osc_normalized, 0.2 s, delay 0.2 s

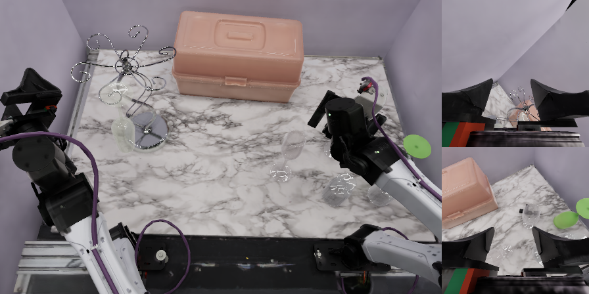R 302 -243 244, 85 -33 -40, -41 -90 -13, 90. L 220 450 436, 72 64 26, 30 -62 73, 91. Camera -170 86 936, 49 -3 -87, 0 -100 3

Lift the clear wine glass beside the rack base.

[-0.001, -0.044, -0.060, -0.014, 0.041, -0.025, -1.00, 0.000, 0.000, 0.000, 0.000, 0.000, 0.000, -1.00]
